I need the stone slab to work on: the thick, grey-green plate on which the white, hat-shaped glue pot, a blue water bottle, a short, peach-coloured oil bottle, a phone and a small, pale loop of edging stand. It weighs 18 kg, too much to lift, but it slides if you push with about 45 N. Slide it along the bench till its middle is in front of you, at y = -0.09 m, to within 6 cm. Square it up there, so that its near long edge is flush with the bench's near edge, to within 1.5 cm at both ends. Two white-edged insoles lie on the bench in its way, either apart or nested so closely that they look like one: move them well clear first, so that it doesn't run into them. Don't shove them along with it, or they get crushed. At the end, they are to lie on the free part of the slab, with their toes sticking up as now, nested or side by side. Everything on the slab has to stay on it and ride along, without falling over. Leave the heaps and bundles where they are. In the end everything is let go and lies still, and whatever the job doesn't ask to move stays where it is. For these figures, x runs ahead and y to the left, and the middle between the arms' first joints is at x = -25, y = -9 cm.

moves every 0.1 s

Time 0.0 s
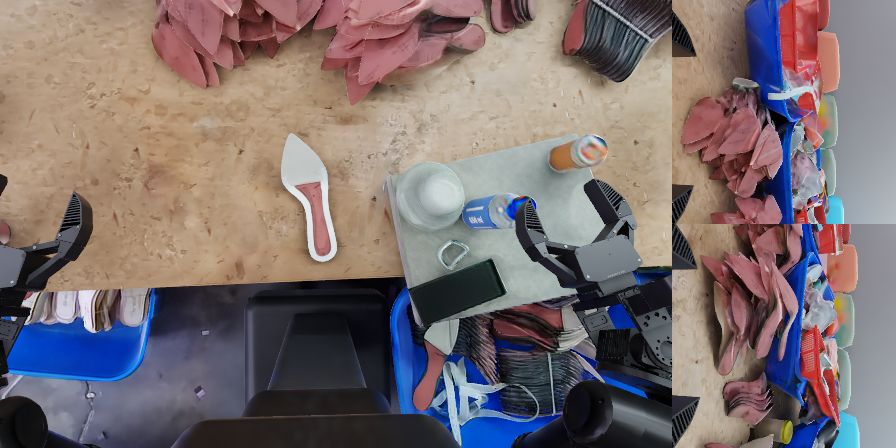C587 R582630270472529591596504528094e576649147 L415625271524524594597502475095e423651147

L506506502497499500500
L512512505494498500500
L521515508492499500500
L526519510490498501500e484503523
L527519510490498501500e486504529
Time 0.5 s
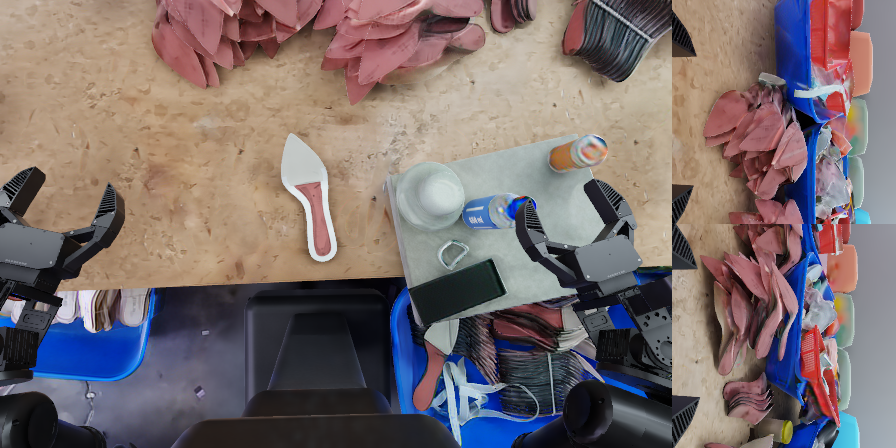C587 R582630270472529591596504528094e576649147 L423635274519538591598499480095e419652154

L527519508490498501493
L529519508489498500493
L532518509489499499494
L514513506492498500500e471491522
L516517504490497500500e474491526
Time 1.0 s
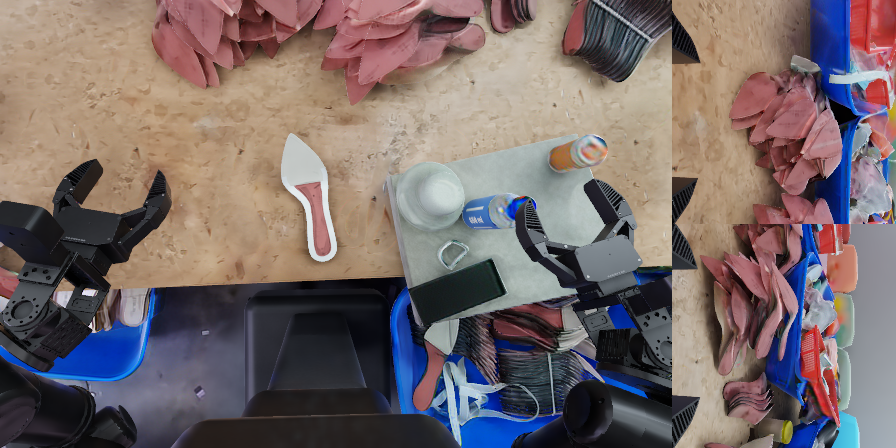C587 R582630270472529591596504528094e576649147 L435643276515552584599497484088e413652169

L523522504487496500500e478491528
L530526504485497500500e473487528
L534528501484497500494e470483527
L534529498484498501494
L532525497486498501495
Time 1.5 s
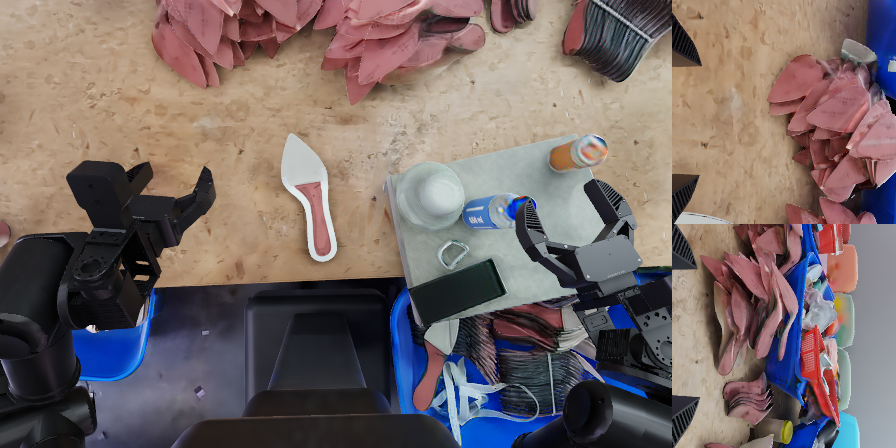C587 R582630270472529591596504528094e576649147 L448655277509571570600495493083e401645182

L532521496487498500494e488488529
L533520494487498500500e467468534
L529519494487498501500
L529518492487498502500
L530516491488497502500e481450554
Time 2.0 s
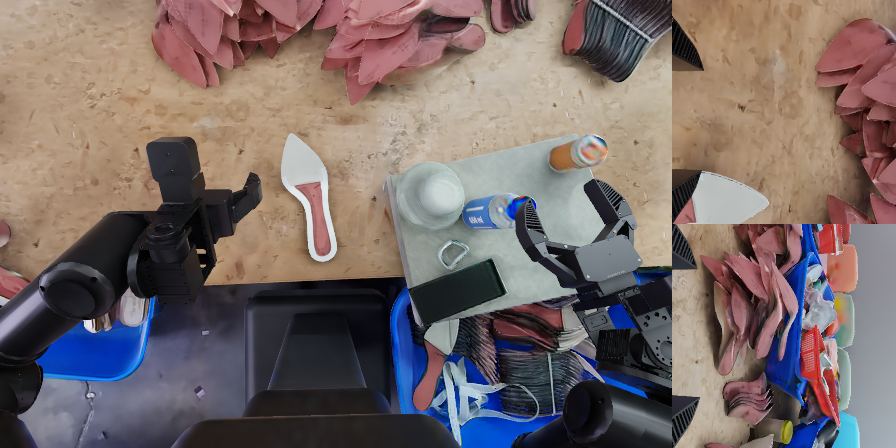C587 R582630270472529591596504528094e576649147 L465665273506586551600492501078e391630202

L527514491489498502500
L528513490488498502494
L529512489488497502494e514466549
L528510491489498502495
L529509489489498501495
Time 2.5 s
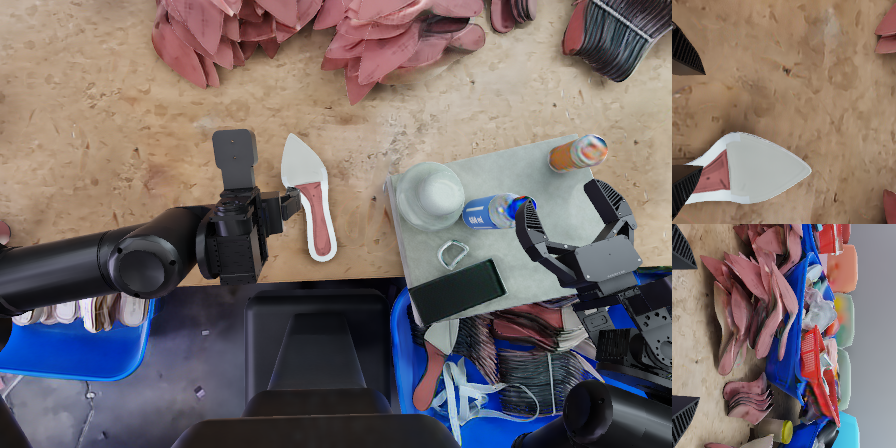C587 R582630270472529591596504528094e576649147 L480672266503595530600495508072e395615224

L530508487488497501500e527482534
L530508487488497501500
L516504495494498501500
L514503494495498501500e515489515
L517503491493498501500e518487517
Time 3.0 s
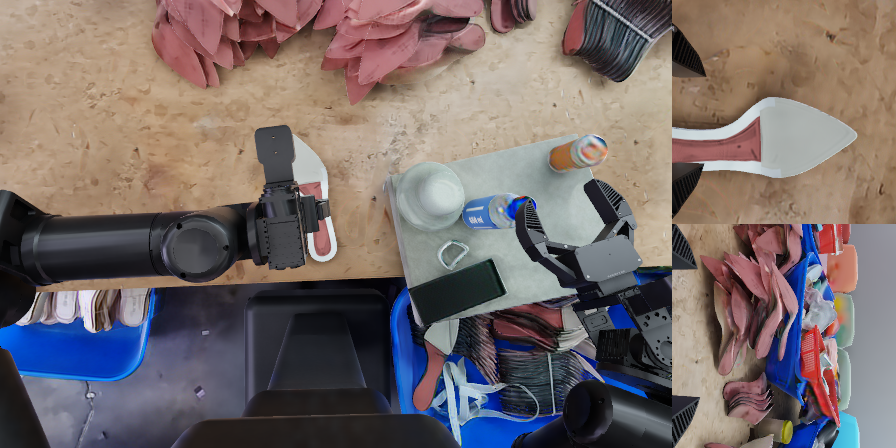C587 R582630270472529591596504528094e576649147 L492675260501599513599497513070e406610236

L518502493494499501500
L514503495495498500500
L512502495496499500500e512489510
L508501496497499500500e510483511
L505500500498499501500
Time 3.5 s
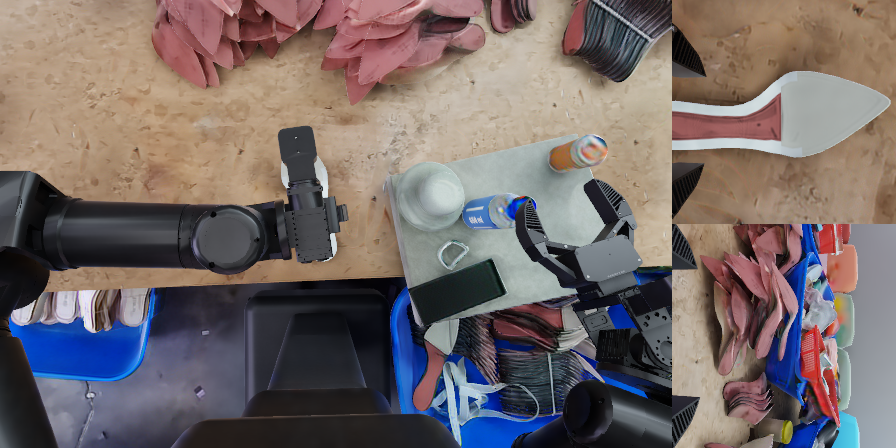C587 R582630270472529591596504528094e576649147 L498676256501600504599499515070e413605241

L505501499
L506501498498499500500
L505501497497499500500e508483508
L505501497e509480509
L503499502500500502500
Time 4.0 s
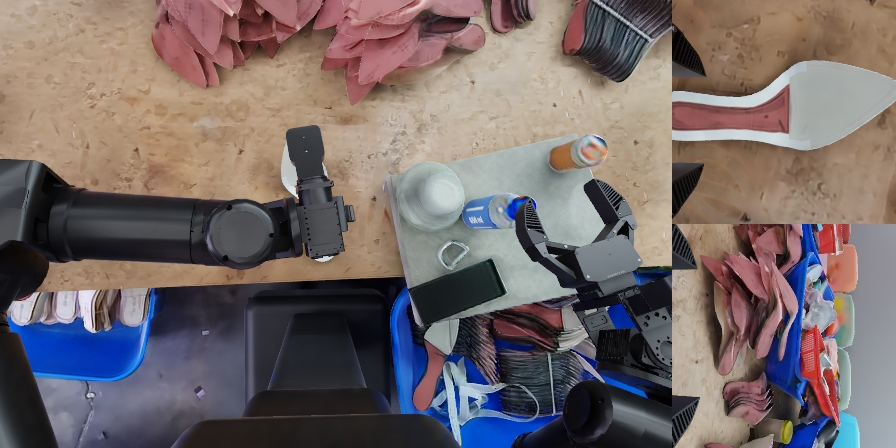C587 R582630270472529591596504528094e576649147 L501676255500600500599500517070e417601244

L502501499499500501495
hold
hold
hold
hold
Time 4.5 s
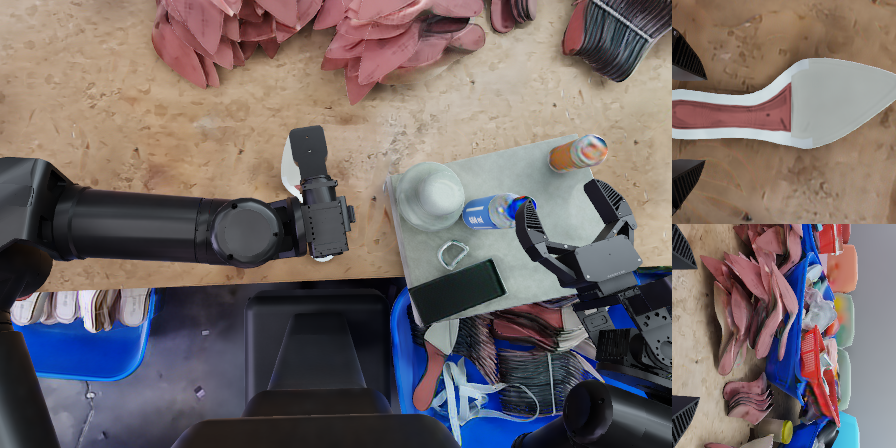C587 R582630270472529591596504528094e576649147 L502677255500600500599500517065e418601244

hold
L500507500
L500513500
L500525498
L500533498
L499531497499500501495e506507500
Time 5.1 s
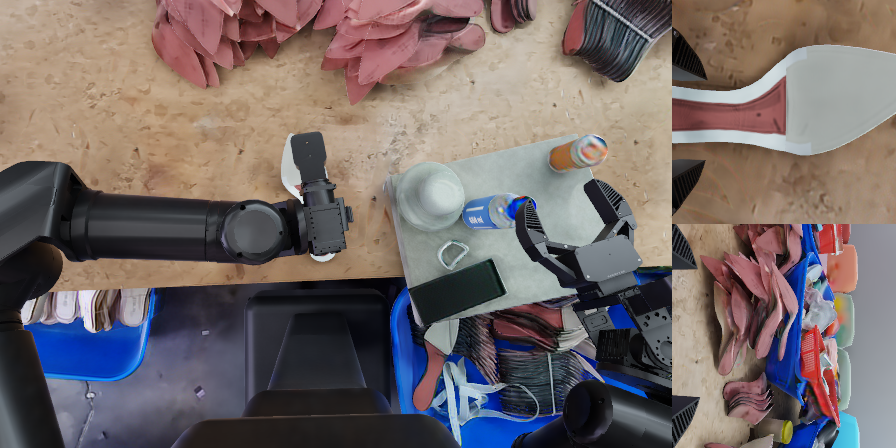C587 R582630270472529591596504528094e576649147 L502687255500600500599500517065e419604243

L499525498499500501495e506503501
L499514500500500500485
L499508500501500500488
L500504499500501500481
L501502499500501500486
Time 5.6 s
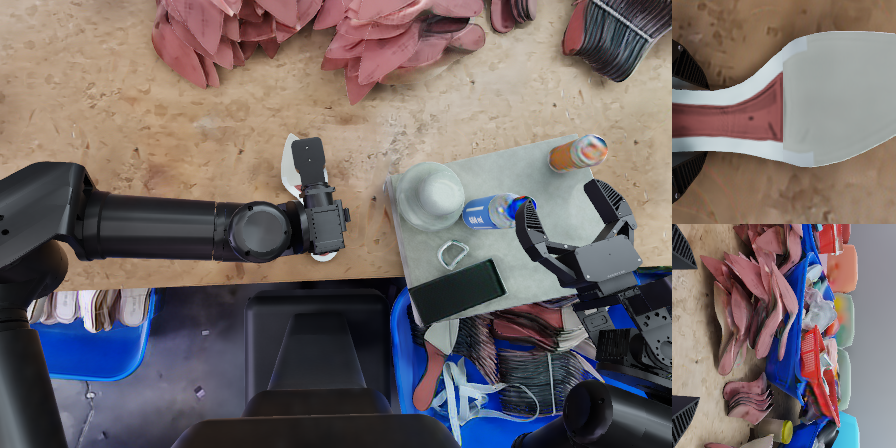C587 R582630270472529591596504528094e576649147 L501693255500600500599500517050e420605244

L501500499500500500490
L501500499500500500490
L501500499500500500490
L501499499
L501497499
L500488499500502500490
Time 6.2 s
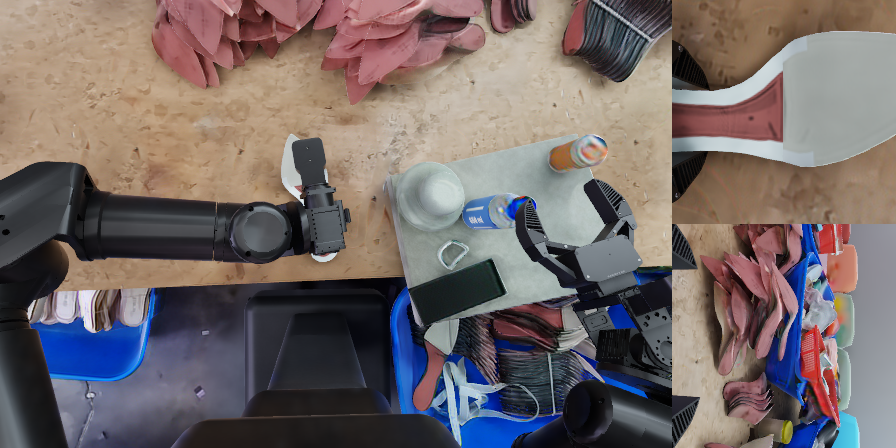C587 R582630270472529591596504528094e576649147 L501692254499600500599501516049e420604243

L500480500500504500490
L490476505501505499490
L480477505501505499490
L470486505501504500490
L467493505501504500490
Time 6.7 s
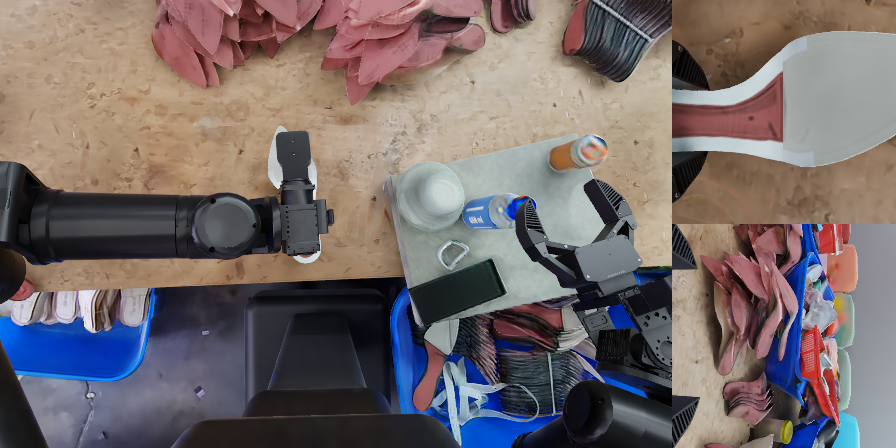C587 R582630270472529591596504528094e576649147 L492684255500600500600500507049e411598241

L464498505500504500490
L464498504500504500490
L464498505501503500490
L464499504501503500490
L477499503
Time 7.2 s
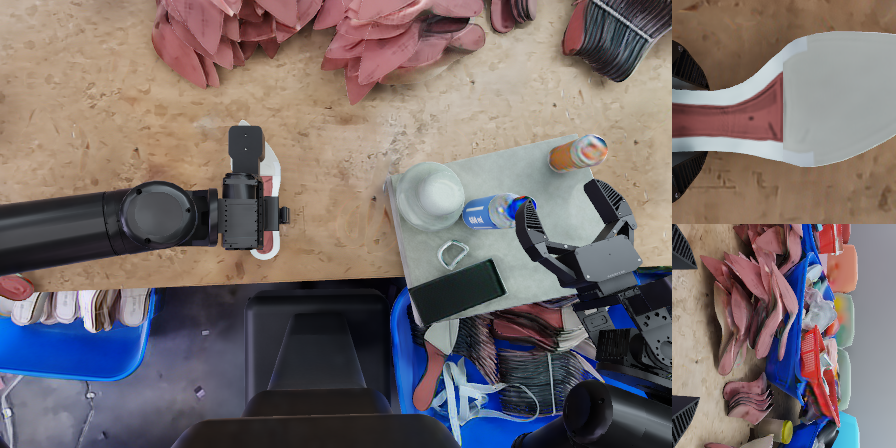C587 R582630270472529591596504528094e576649147 L474684257500600500600500501049e397594234

L477498503500502500490
L470498504500504500490
L462499506501503501490
L477499505
L477499504500502500490
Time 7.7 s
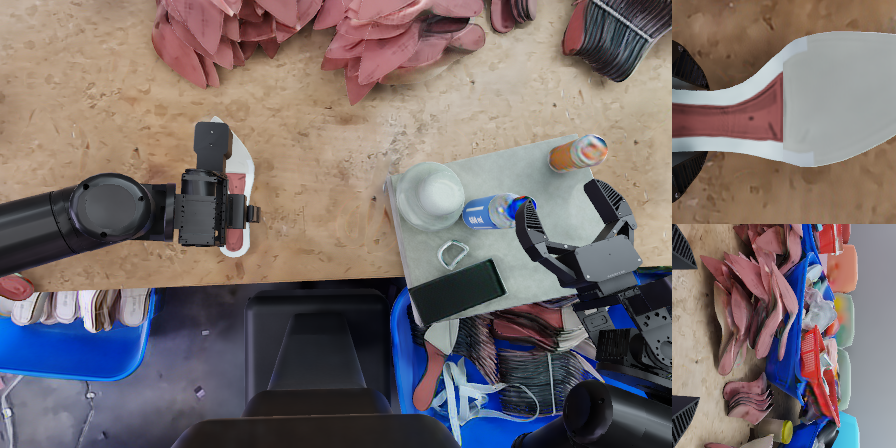C587 R582630270472529591596504528094e576649147 L461684257500600500600500495049e389592227

L470499504500504500490
L461499507501502501490
L476499504
L476499504500501500490
L470499504500504499490
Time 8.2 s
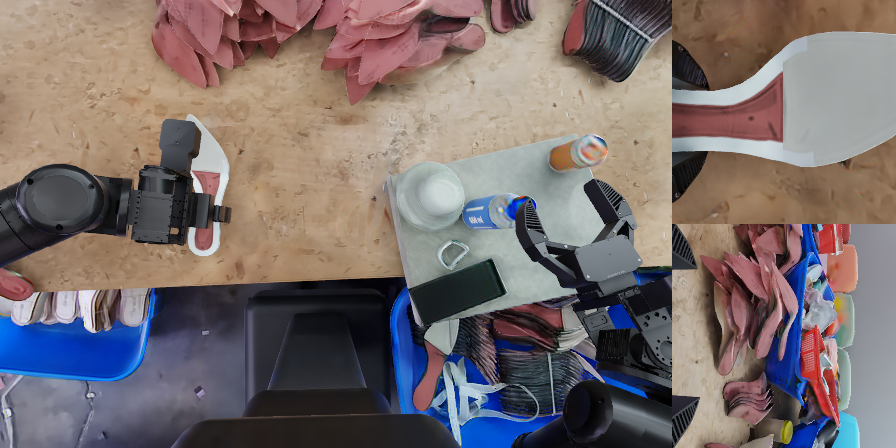C587 R582630270472529591596504528094e576649147 L447684258500600499599500489049e383589220

L461499507501503500490
L476498505
L476498504501501501490
L470499504500503500490
L462499506500503500490
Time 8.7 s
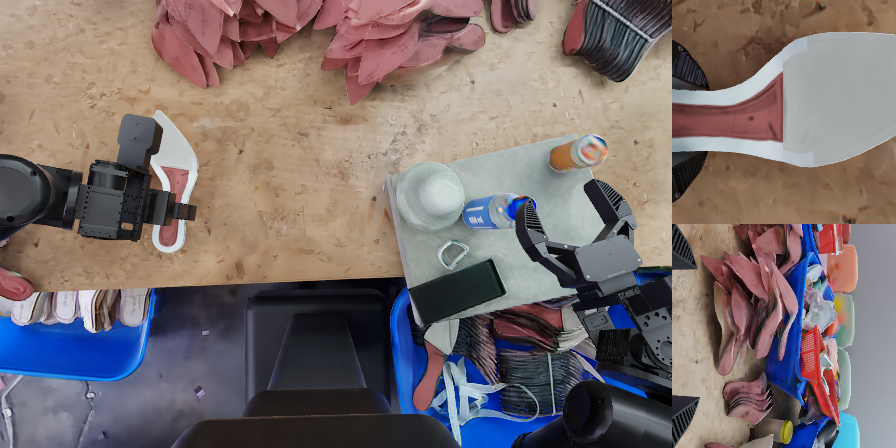C587 R582630270472529591596504528094e576649147 L431684260500600499599500483049e378588214

L476498505e494503490
L476498505501501500490e495504490
L470500504501503500490
L462500505501502501490
L468503505500502500490
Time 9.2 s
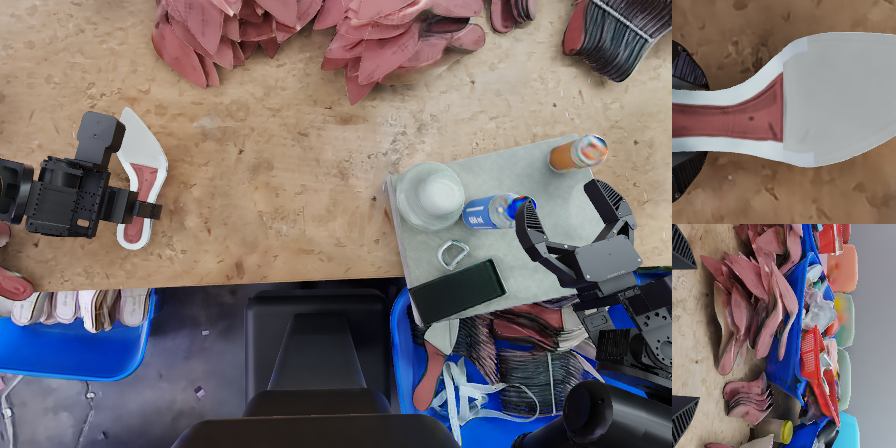C587 R582630270472529591596504528094e576649147 L416685261500600499598500478049e375588209

L471506506501502500490
L483512504
L493516501
L500514500500500500507
L500510500
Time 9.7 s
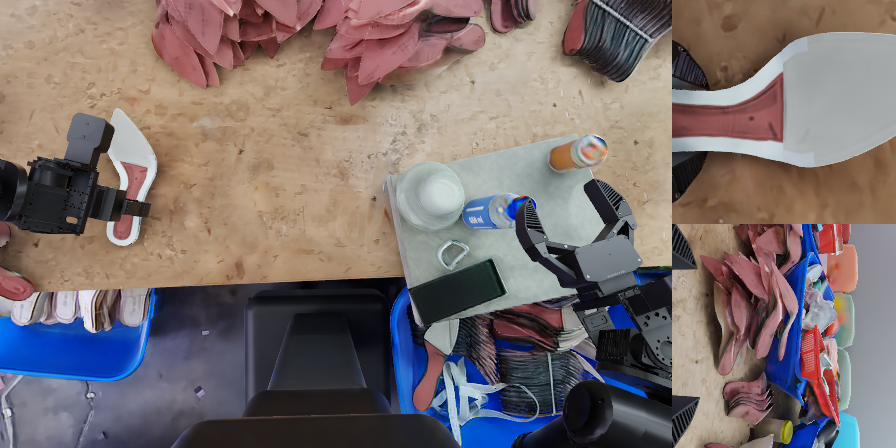C587 R582630270472529591596504528094e576649147 L410691262500600500597500476050e375590208

L500505500500500500514
L499501501500500500510
L499491501500500500515
L499483501500500500509
L499471503501499500507
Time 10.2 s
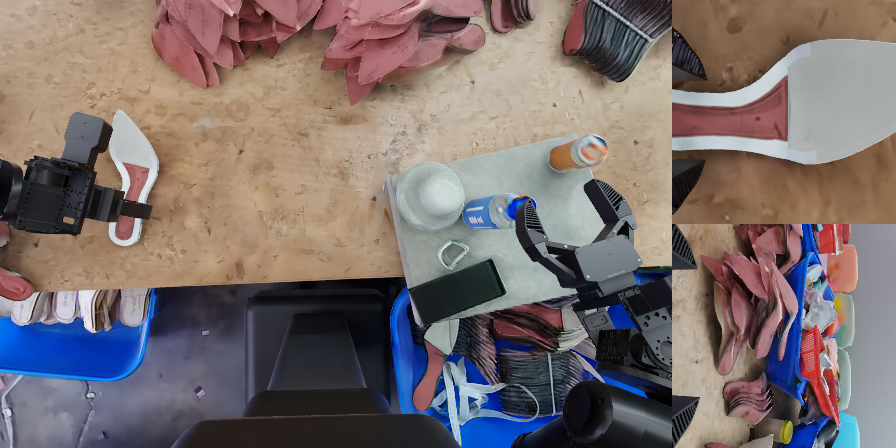C587 R582630270472529591596504528094e576649147 L410688262500600499597500477066e375589208

L500463503
L500468504
L500477504
L500488503
L500495503
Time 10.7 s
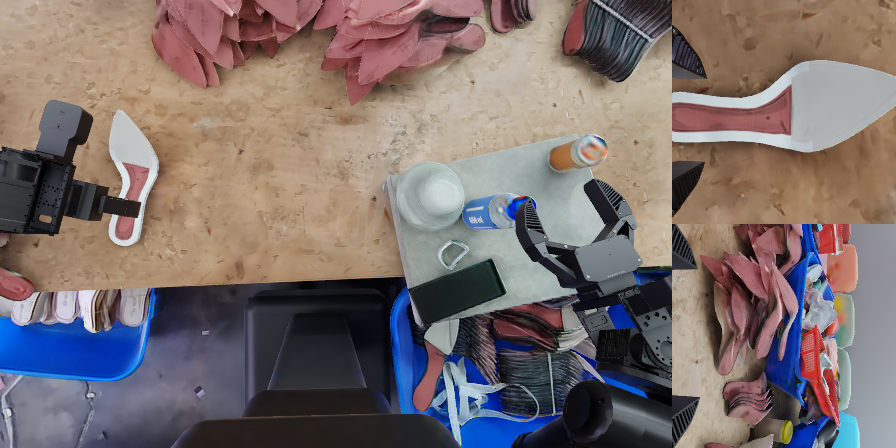C587 R582630270472529591596504528094e576649147 L410677262500600500597500477067e374586206

L500498501
L500498501
L500498501
hold
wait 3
R506500499498501502500 L504494497500500499500
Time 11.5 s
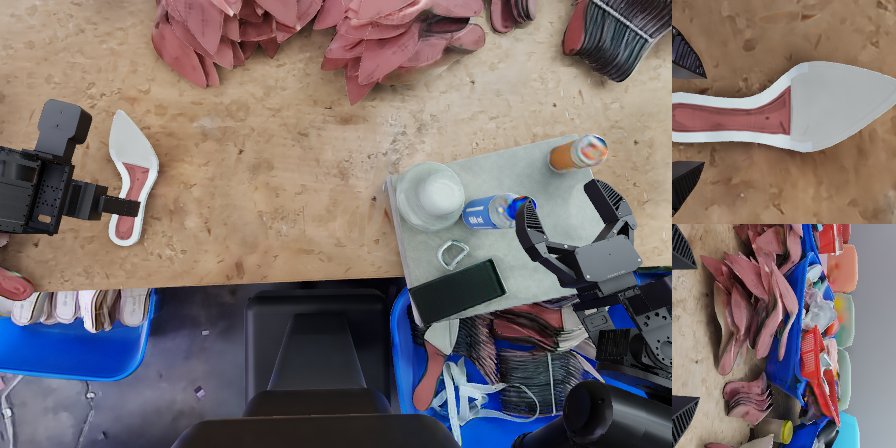C587 R582631270472530591596505528094e576649147 L410676262500600500597500477067e374585205

R512501497497502504500 L509489494500500498500
R522500496495504506491 L516483489499500496495
R527502495493505508491e520499517 L521479486499500495495
R526498497494505507492e523497514 L519481488500500496500
R530502495493506507488 L523490486500500496494
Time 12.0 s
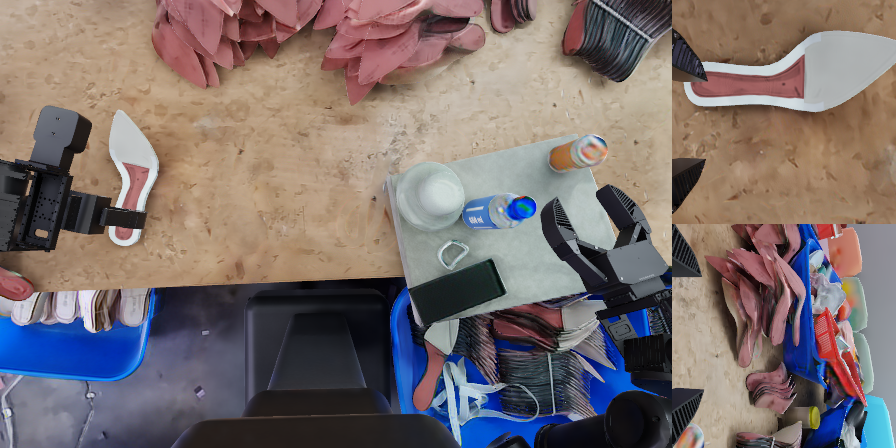C587 R592632267473536589596520521085e583649154 L420667257507600499597493478063e372584202

R532503494493506509491 L528496483499500495495
R529502495494505508494 L527499483498500496500
R526502495494504508490e529486497 L527505485498500496494
R527506493493505508492e532480486 L530511484499500495495
R532510491491506508494 L531513482499500495500
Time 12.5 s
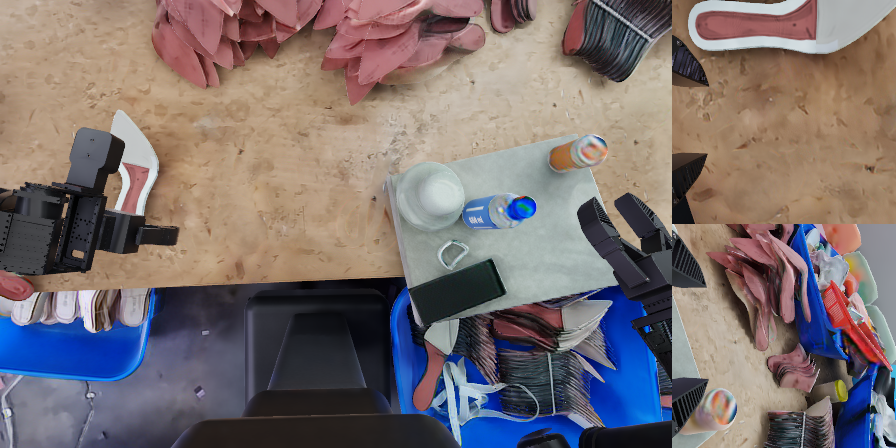C587 R604634264474543586593537510072e594645156 L434668249516599498596484478055e372585200

R521507494494504505500 L519509487498501497500
R519506495495504505492 L519508487498501497494
R520509493494504508492e517484489 L527510486498500495495
R526511491492505509493e519481487 L533512481498500494500
R518508494494503505500 L520508487499500496500
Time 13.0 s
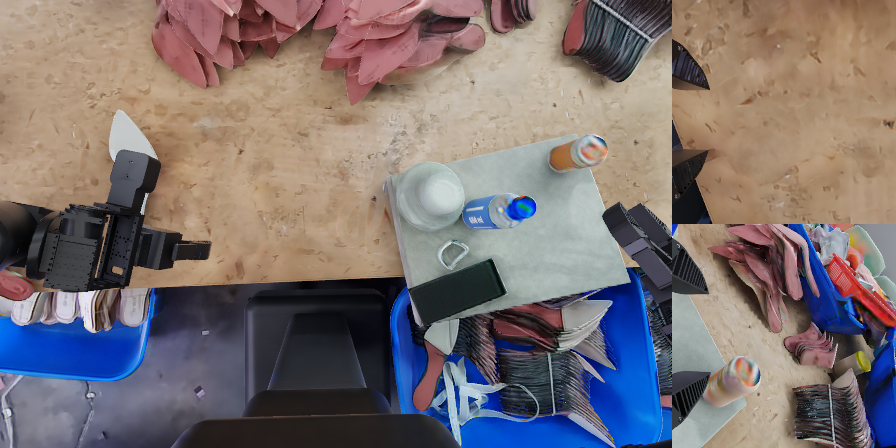C587 R614638261474549583588548499063e603637152 L447672243523597497595476479050e372587201

R517507494495503505492 L520507487498500495495
R519509492494504508492e516478483 L527509486498499493495
R525512491492505509494e519470478 L533510481497500492500e502513502
R517511493493503505500 L520507486498501495500e501511501
R515510493494503505492 L521506488498500495494
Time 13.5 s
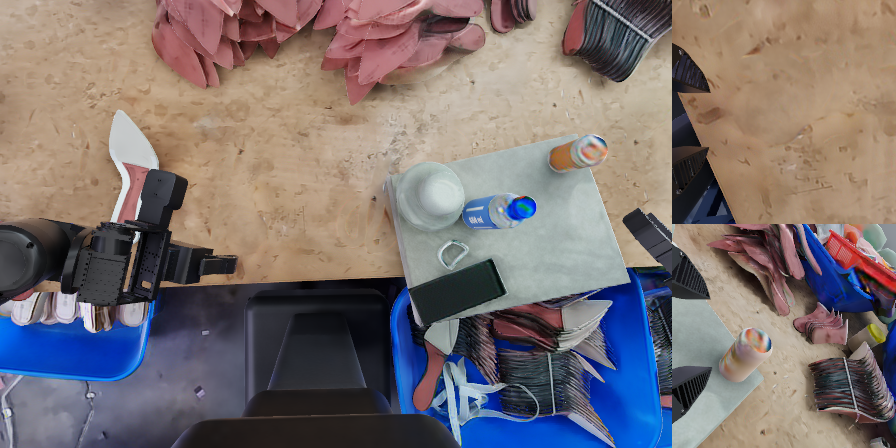C587 R623642257473554579581558489055e610628147 L459676237534594494592466480045e373591202

R518510492493504507492e514474487 L528507487499499493495
R523512491492505509494e517467485 L534508481498500491500
R514510492494503505500 L520506485498500495500
R514510492494503505491 L520506487498500495495
R517509492493504507492e513473495 L528507486498500493495
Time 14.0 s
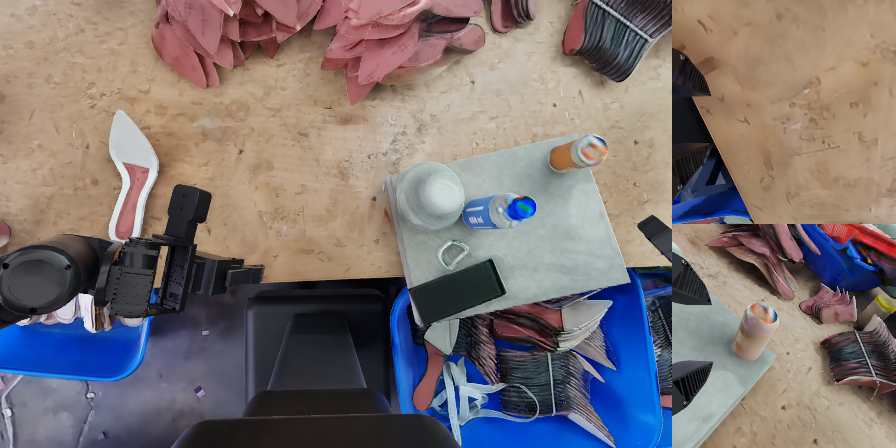C587 R631646254470558576572566477045e616617144 L472678232545589494587455482039e374594204

R522512490492505508494e515467495 L533507480497500492500
R514510492494503505500 L520505486498500495500
R515508492494504505491 L520505486498500494495
R517507492493504508491 L529505485498500492495
R521510489492505509493e513472507 L533506479497500491500
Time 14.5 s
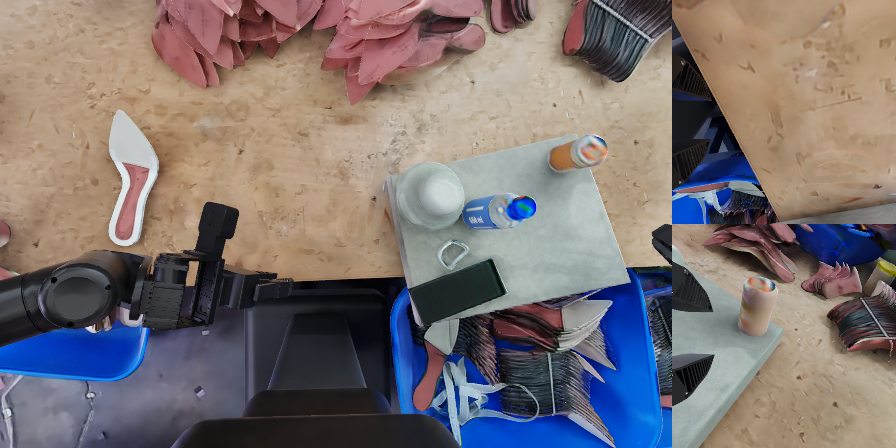C587 R639649250467563571561571465034e621606145 L486680225556582492581443483033e376599207

R513508493495503505500e509477502 L520504486498500495500e504515501
R514509491494503504492 L520504485498500495495e505517500
R517507491493504507492 L529503485498500492495
R520508490492505509494 L534503480497500490500
R513507493495503505500e508481511 L520503487498500494500
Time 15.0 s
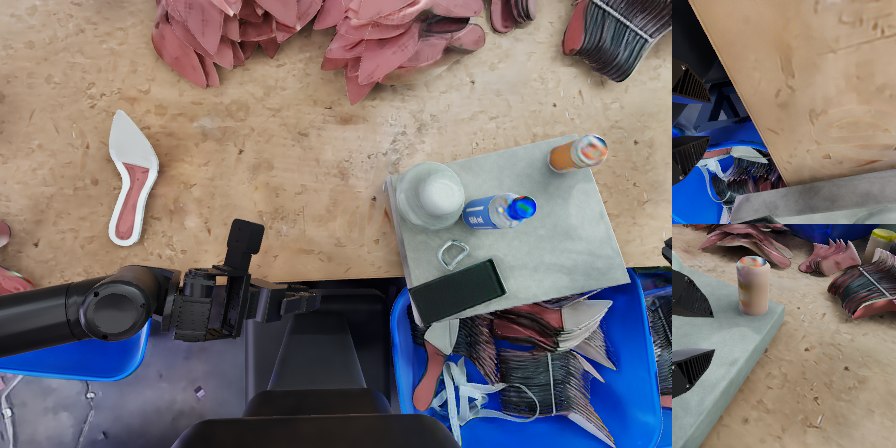C587 R647653246464565566549574454026e626597150 L499681218566574490573433485027e380607209

R513507492494503505492e508480512 L520503485498500495495
R516508490492504507492 L528502485498499492495
R520508490492505508494 L534502478497500490500
R513506492495503505500 L520503485498500494500
R512506493495503505492e506486520 L519503486497500494495e508518497
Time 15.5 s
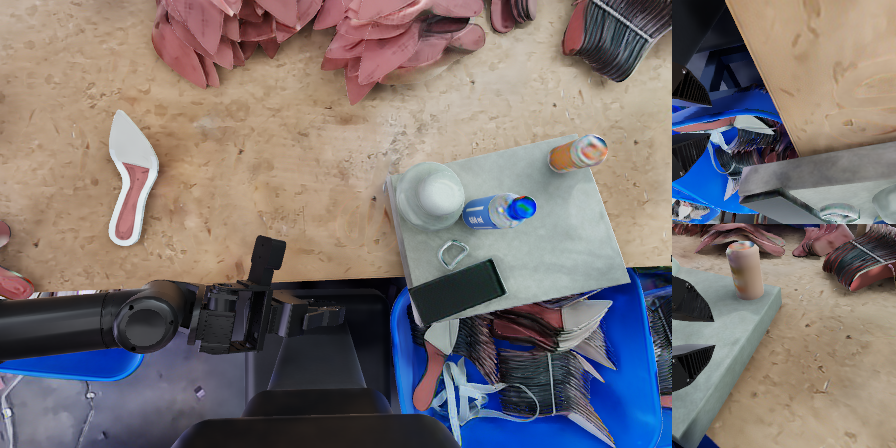C587 R654655242460567562538574444018e630590159 L511682212575565489564424487022e384615211

R514507491493504508492e507484530 L527502485498499492495
R517510489491504507494 L533501481497499490500
R512507492494503504500 L520501487498500494500
R508509495496502503500 L519503487498500495495
R506514495496502503500 L527501485498499491495
